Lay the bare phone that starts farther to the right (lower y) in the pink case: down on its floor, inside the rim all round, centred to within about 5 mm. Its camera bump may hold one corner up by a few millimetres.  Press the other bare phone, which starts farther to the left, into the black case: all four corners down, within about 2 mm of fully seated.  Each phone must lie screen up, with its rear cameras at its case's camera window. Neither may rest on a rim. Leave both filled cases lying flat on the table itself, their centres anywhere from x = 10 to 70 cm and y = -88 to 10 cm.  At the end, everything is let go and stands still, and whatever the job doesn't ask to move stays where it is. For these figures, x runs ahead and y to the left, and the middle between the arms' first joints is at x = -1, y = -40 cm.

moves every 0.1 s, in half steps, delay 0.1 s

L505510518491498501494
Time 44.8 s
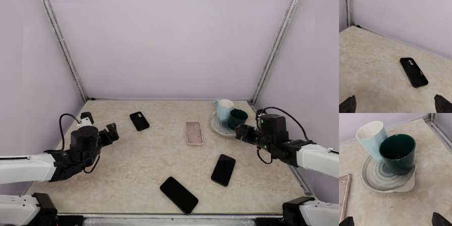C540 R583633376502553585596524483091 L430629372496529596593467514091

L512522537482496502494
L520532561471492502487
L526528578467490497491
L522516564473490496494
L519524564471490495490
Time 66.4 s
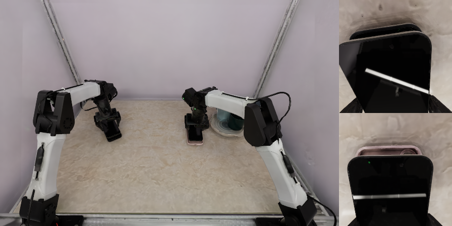C540 R531657401503597524600498495072 L421657402500600496591501541074

R492524503494498502490 L497514499
R492524503494498502490 L497514499
R492524503 L497514499
R494520502 L497512499
R497512499 L497512499
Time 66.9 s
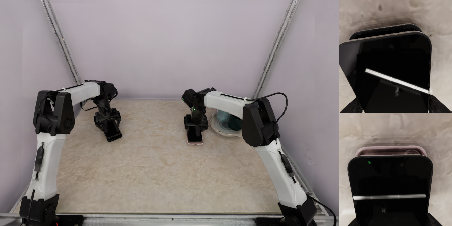C540 R530659401503597522600498495072 L421657402500600496591501541074

L497510499
R500494500 L499506498
R500494500
hold
hold
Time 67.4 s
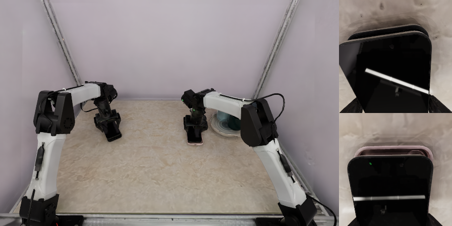C540 R530660401502598521600499496072 L421659401500600495591502541074

L501496502
hold
L501496502
L501496502
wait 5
L501496502
hold
L501496502
L501496502
L501496502
L501496502
R500498500502500499520 L501498502503500501514
R500496500500500500520 L501498502503500501507
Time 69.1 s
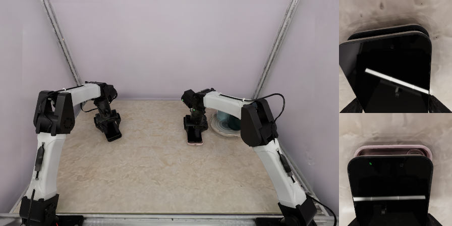C540 R530660401502598521600499496072 L421659401500600495591502541074

R500484500500500500517 L497498502504490502506
R500470500 L495502503502480503500
R504450495 L490504504503470505500
R509440487 L490504504504464507500
R518432472 L485504498501470509500
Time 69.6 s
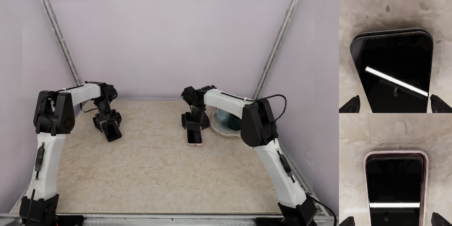C540 R529654402501597523600500496090 L420659402499600496587503549081

R523422462 L480504491499478513500
R525424461 L474504486495486515500
R521426466 L468502480493492519500
R514444477 L468502480492494521500
R510466482 L466502477492494521500
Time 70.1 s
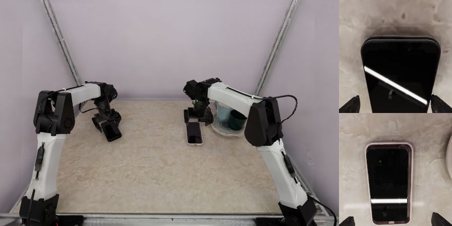C540 R532645399502598521600499496090 L419659403496600497584505555081

R508482486 L469494477493494519500
R505486490 L474488478495496515500
R504486491 L478472481499496513500
R504484491 L482456483504496510500
R505486492 L501458490500500493500
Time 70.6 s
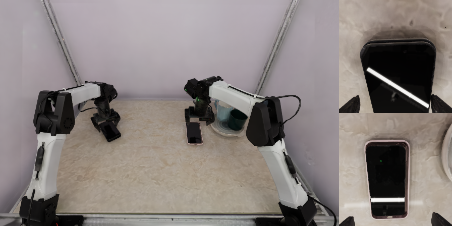C540 R532644398502598520600498496090 L417659403492600498583508555081

R503486493 L521466496496504479500
R502492496 L528494499493504478500
R502500496 L528518499493504481500
R502508496 L517550489486502490460
R502512496 L512570485484502494460
